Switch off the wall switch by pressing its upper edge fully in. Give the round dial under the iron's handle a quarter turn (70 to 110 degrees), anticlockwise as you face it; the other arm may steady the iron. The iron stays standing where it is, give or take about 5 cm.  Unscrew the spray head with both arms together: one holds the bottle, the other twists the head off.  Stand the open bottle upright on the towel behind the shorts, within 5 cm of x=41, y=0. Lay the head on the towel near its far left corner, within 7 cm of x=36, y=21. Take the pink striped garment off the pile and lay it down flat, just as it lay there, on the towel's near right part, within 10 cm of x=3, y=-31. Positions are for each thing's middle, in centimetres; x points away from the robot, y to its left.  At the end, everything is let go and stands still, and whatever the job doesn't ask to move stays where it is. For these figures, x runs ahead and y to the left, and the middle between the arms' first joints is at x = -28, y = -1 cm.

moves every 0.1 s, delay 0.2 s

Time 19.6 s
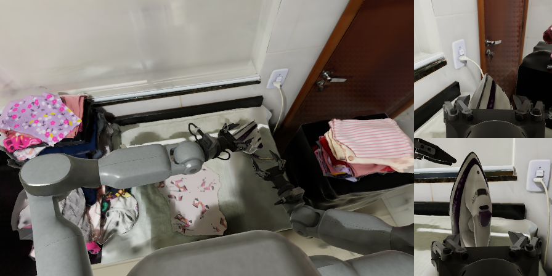C561 R557716350463518591593498538089e635631251 L539685360572540557562500422080e403630291

hold
R499493493 L493494496500500500486
R498486487499500500500 L487487491500500500486
R483478482498496499500 L469478487494498502490
R469472480497492498500 L456474484488497504500
R455473484498486498500 L448468487486497505500
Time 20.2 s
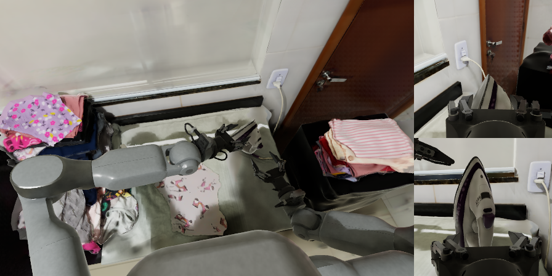C561 R554712345462520590592499539089e635627250 L532682357570544556564497423067e397626287

R448476491498482498500 L448471487484497506500
R445478496499482497500 L446471490484496506500
R442476497500482498500 L446471491484495506500
R439476496499482499500 L444472492483495506500
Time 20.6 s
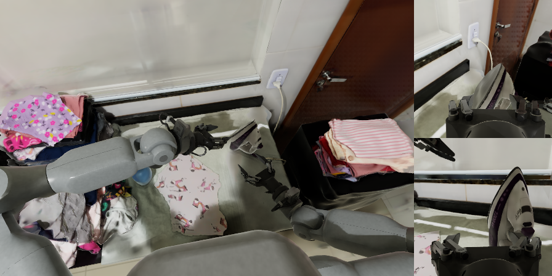C561 R534704338443526578580498560089e634621249 L510671351563562547568484429067e385614275

R438476497499482499500 L443472493483495506500e496431462
R437477498500481500500 L445479496486498507500e519397455
R436479499500481500500 L441487499490501510500
R437484501501483502500 L448498499497512512500
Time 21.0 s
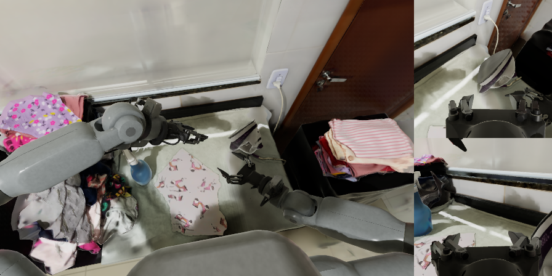C561 R507698333423532555558498581089e634632251 L488661344557577529572471436067e385591261

R435486503502484505500 L457501501505522513500e520473491
R434493503502484506500e478565536 L466505498505526512500e514488501
R433495504502484506500e470558543 L469505498505527511500
R433498503502483505500 L469506498505527511500
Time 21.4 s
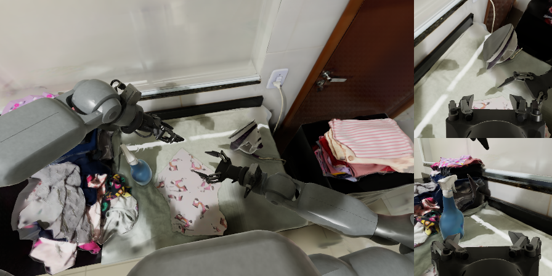C561 R485696332412529538540500592089e629652259 L474661341550585516555483418067e393573255

R432497503503483505500 L469508497505527511500e516490504
R434500502502483505500 L469509496505528511500e515491504
R435500501501483505500 L467509496506528512500
R450499503501488503500 L469508496505527511500
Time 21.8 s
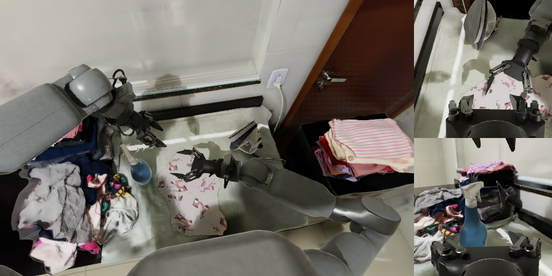C561 R460698330404523515516499599089e615671274 L462664338539592504517496402067e398571256

R464498503501493502500 L470508495505527511500
R483498502501497501500 L470508496505528511500
R494499502e496497507 L469509494505528511500
R500499502e500495504 L470509494505528511500
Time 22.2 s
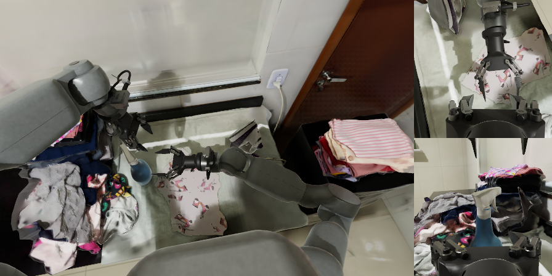C561 R445698329402520504503499600089e602679284 L449667336524597498476504403067e400569257

R502500503 L470509492504528511500
R502500504 L470508492504528511500
R502500504 L470508493504527511500
R501500503 L479507494503520508500
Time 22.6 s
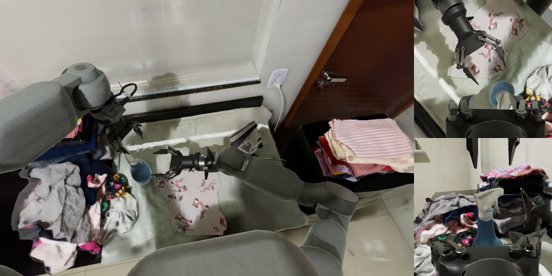C561 R445698329402520503503499600089e601678285 L437671333506600499438503422067e399569255

L486506494502513505500
L493503496501506502500
L497501498
hold
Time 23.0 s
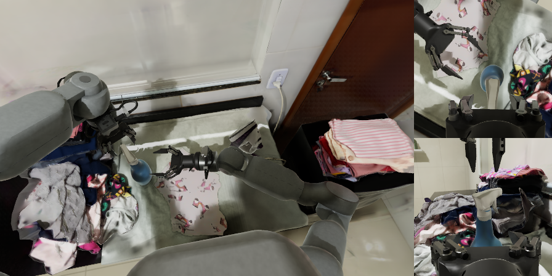C561 R445698330402520504503499600089e601678285 L431673331498600502423500437067e398568253

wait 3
R495501500 L499505499
R490502501 L500509499
R478504501 L500519499
R469505501 L500527499499501500500
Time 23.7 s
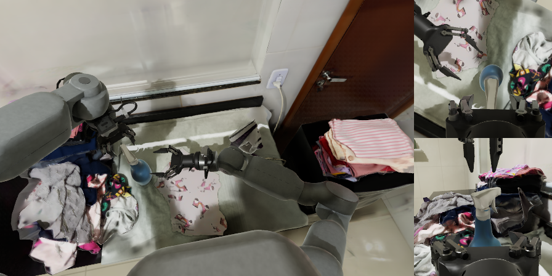C561 R444698330402521504504499600089e599679286 L431674331498600502423500437067e397569253

R464505500 L499531497
R463505500 L500530498499501500500
R471503499 L500522498
R479501498 L500515498e495509506
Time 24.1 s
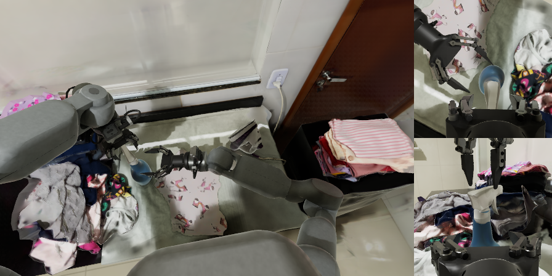C561 R432701332402521505504498600089e591682289 L431685331498600502422500438067e396572256

R490500499 L500507499e495506503
R495500499 L501503499
R498499499
R498499498
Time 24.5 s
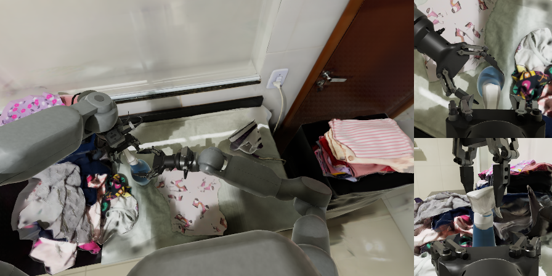C561 R427702331402520504504499600089e586684291 L430688331498600501422500438067e395574258

R499499498
R499499498
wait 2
R499500499500499500460 L500500499500501500460
R499500499500499500460 L500500499500501500460
R500500500500500500460 L501500500500500500460
R500500501500500500460 L501500500500500500473
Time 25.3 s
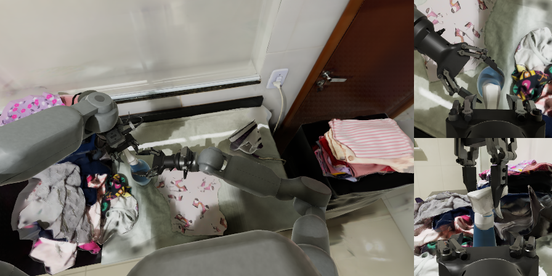C561 R427702331402520503503499600059e586684291 L430689331498600501421499438037e395574258

R500500501500500500467 L501500500500500500480
R500500500500500500474 L500500500500500500480
R500500500500500500474 L500500500500500500480
R500500500500500500474
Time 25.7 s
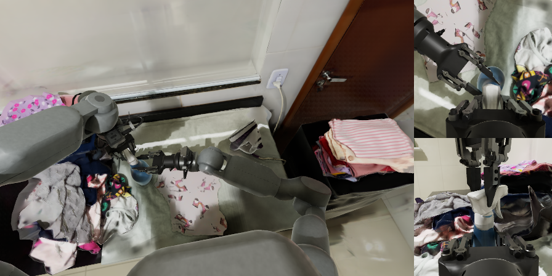C561 R427702331402520503503499600041e586685291 L430689331498600501422499438031e395574258

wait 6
R500500501500504500490 L500500500500494500490
R500500501500507500490 L500500500500488500490
R501500500500510500490 L501500499500483500490
R501500500500511500490 L501500499500481500490
R501500499500513501490 L501500499500479500490
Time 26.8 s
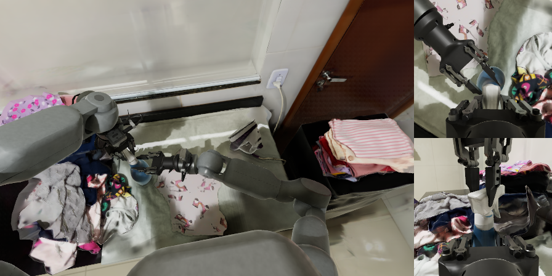C561 R427702332403521512512498599041e586686289 L430689331498600502433500426031e396574258

R501500499500514501490 L501500499500476500490
R500500498499515500490 L500500498499475500490
R500500498499515500490 L499500498499475500490e498504502
R500500498500515501490 L499499498499474500490e496504502
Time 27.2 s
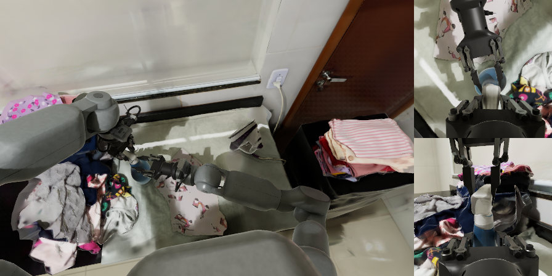C561 R427702332407520531532498595041e586692284 L431688332498600501462500408031e397573259

R500500498500515501490 L500498498499474500490
R499500498499515500490 L499498499499475500490
R499500498499515500490 L499498499500475500490
R499500498500513501490e479515491 L499498499500477500490
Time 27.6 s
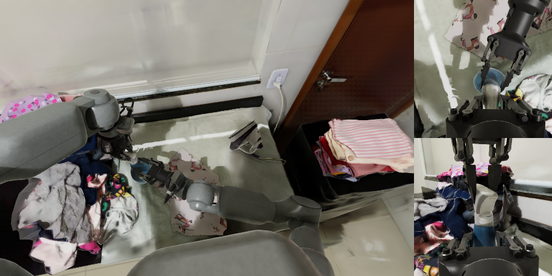C561 R427702333416520551552498586041e580699278 L430687332498600500499500400031e397573260

R499500498500512501490e479512493 L499497498499479500490
R499500499499510500490 L499497499500482500490e512490499
R499500499499509500490 L499498499500485500490e516487498
R499500499500505500490 L498495499499492501490
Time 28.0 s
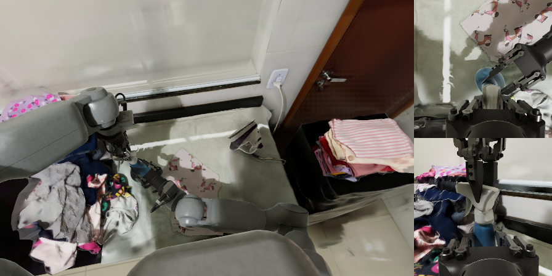C561 R427702333427520565566498575041e573704275 L430687333499600499530500405031e398572259

R498500498 L498492499
R499499499 L499485499e518484493
R500498500e501496506 L499481499e523479490
R500495500e501495508 L496478501
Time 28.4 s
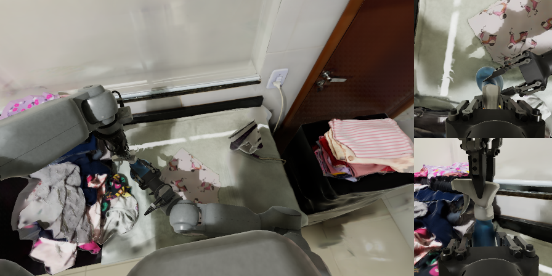C561 R427702333430520568569498572041e569706273 L431684332499600498536498407031e403568258

R500493500 L496479501
R500490500 L499483502
R500488500 L499486502e516488493
R501489501 L499492501e514490495
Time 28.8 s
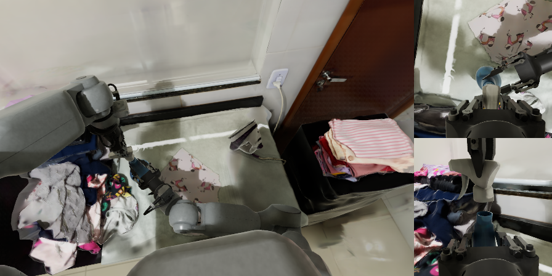C561 R427701332430522568569498572041e569705275 L431675332498600498536499407031e410562255

R500491501e501497505 L496496501
R500493500 L497500500
R500493500
R501494501
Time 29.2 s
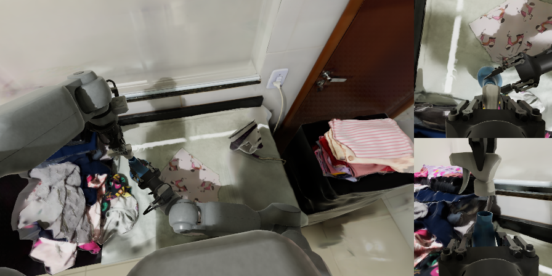C561 R427700332430521568569498572041e569705276 L430674332498600498536499407031e412561255

R500495501
R500496501
R500497500
R501498500
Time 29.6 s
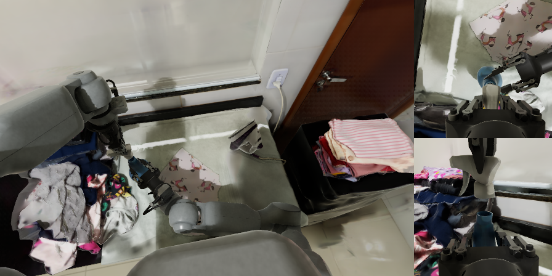C561 R427699332430521568569498572041e569704276 L430674332498600498536499407031e412561255

hold
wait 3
R502498504 L499499500501500500490
R505497508 L498498500
R512495519 L495497501502500501490
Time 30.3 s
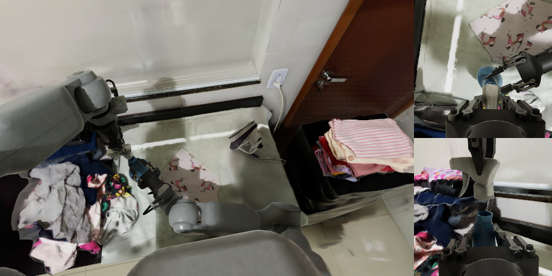C561 R428698333430520568569498572041e570703277 L430673332498600499537500407031e412560254

R517495527500501500490 L493497502503500501490e506494493
R524495537500503500490 L495501505506500502490e506493492
R526499540500504500490e519484513 L496506509509500504490
R529501543500505499490e519483513 L501514513514500505490
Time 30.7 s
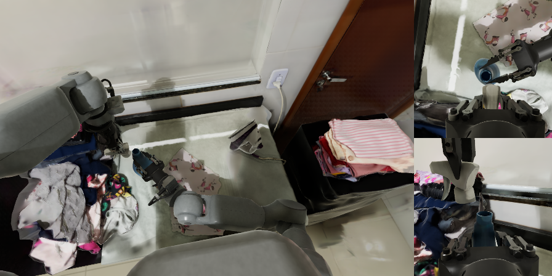C561 R434696344431520569570500571041e575700280 L427673335495600506537508407031e412559252

R529501544501504499490 L504520517518500506490
R529500544501504499490 L505527518519501507490e507499504
R530502544500505499490 L506531521519501507490e513502514
R529501544500505499490 L502538523518500508490
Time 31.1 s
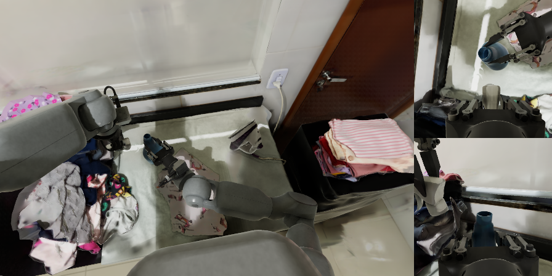C561 R442696359434520572574499568041e580696283 L427679344487594530536533413031e412560253

R529501544500504500490 L501542526517500508490
R529500544500504500490 L503544528517500507490
R530500544500505499490 L504543530518500507490
R528500542500505499490 L501544528516501506490e512542548
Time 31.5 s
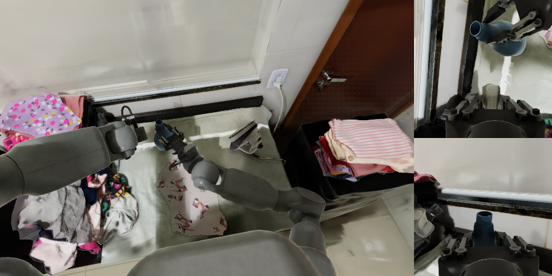C561 R452696375438520576577499564041e584692285 L426693357475580555531560426031e415567265

R526501539500505500490e506488509 L499545527514501506490e510548545
R519510528500503500490e505492506 L489544526510500505490
R512518517 L487547523506500502490
R506520507 L486542520504499502490
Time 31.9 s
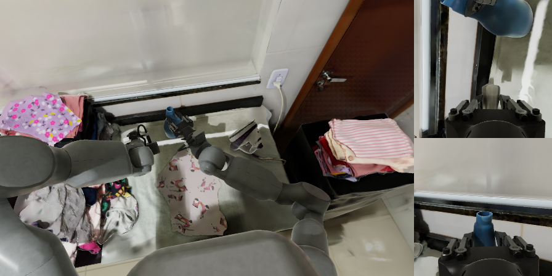C561 R461696390442519579581499559041e586689288 L425710369470564570524576440031e416584281

R503517502 L489541515503499502490e492544518
R501512500 L495532509e490536512
R501510499 L496526503
R500506500 L500515503
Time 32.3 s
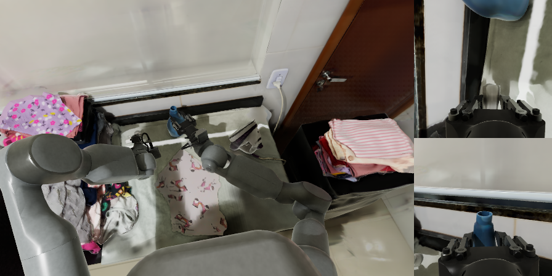C561 R462701392442520579581499559041e586688288 L419726374467561573523580444031e415600290

R500505500 L501511502
R500504500 L502506501
R500504499 L502504501e495506500
R500504499 L502501501e495504499
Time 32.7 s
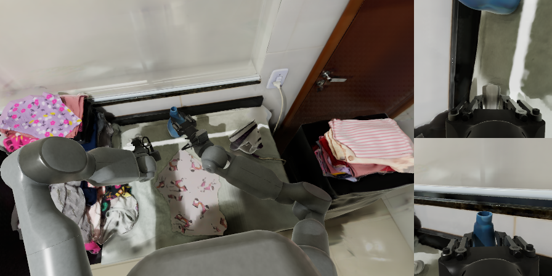C561 R462701392442520579581499559041e586688287 L419732375467560573523580444031e413607292

R500504500
R500503500 L502499501
R500503500
R500503499
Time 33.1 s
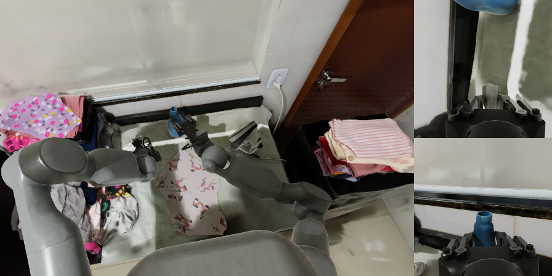C561 R462701392442519579581499559041e586688287 L419732375467560573523580444031e413608292

R500502500
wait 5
R500501500500500500532 L500500500500500500519
R500501500500500500532 L500500500500500500519
R500501500500500500526 L500500500500500500516
R500498499500500500509 L500500500500500500505
hold
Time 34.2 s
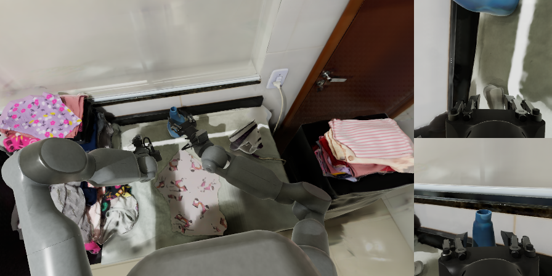C561 R462702392442520579581499559070e586688287 L419732375467560573523580444047e413608292

R500498500
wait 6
R504497493 L501497496
R509494486 L502494493
R522487474 L506487485
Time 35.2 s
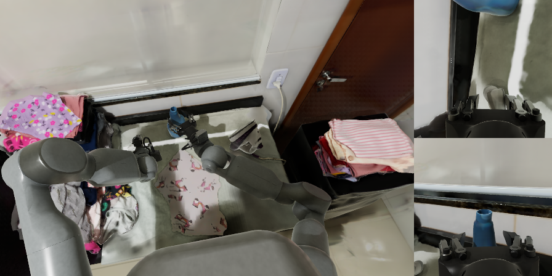C561 R462701391442520579581499559071e588688286 L419731375467560573523580444048e413607291

R533481466 L507481479
R541473470500501498500 L510471476
R543470478501502496500 L510464475
R547462486502503496500 L510453475
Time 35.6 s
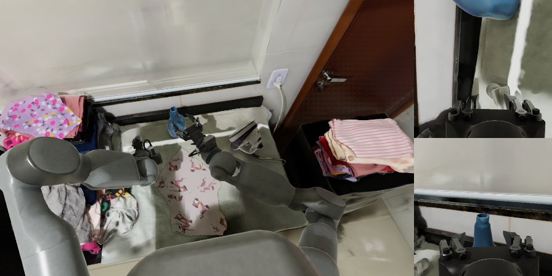C561 R473694380442521579581499559071e599684281 L422724368467560573523580444048e411600288

R549459488501503496500 L509448474
R553456490501504495500 L505448470e502448467
R553455490502504495500e540451479 L501452464e505448462
R555457489503503495500e540445473 L493460455
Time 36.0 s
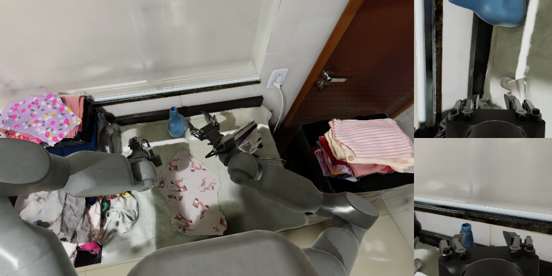C561 R491679375447523581583494556071e614671274 L425704358467560573524580445048e409584277

R558460490503503494500 L488466450
R562468489502503491500 L488478458e501467463
R564474487502502489500 L492485470e511473473
R568479487503502487500 L495493485
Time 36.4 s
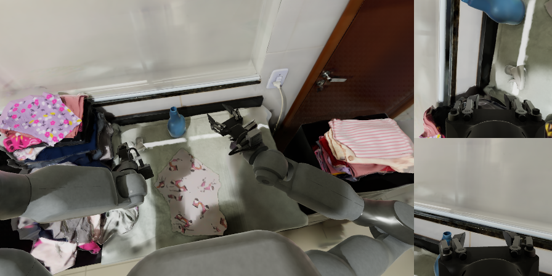C561 R515662370451525584584486553071e629645259 L423689340468560573523580445048e409568263

R571483487502503486500 L497499494
R572486486501503486500
R572486486502503486500 Le510495499
R574485486502503486500e481442435 Le510494499
